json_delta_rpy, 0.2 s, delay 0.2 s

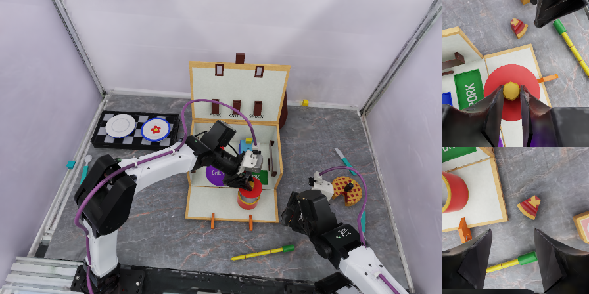R 213 -220 95, 66 5 -75, -16 -97 -20, 56. L 287 -83 138, -19 -85 -49, -97 22 0, 21. Camera -83 -12 884, 55 3 -83, 8 -100 2

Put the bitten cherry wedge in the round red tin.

{"right": {"position": {"x": 3.5, "y": -5.4, "z": -4.0}, "rotation": {"roll": -0.8, "pitch": 2.9, "yaw": -6.4}}, "left": {"grip": 0.00}}
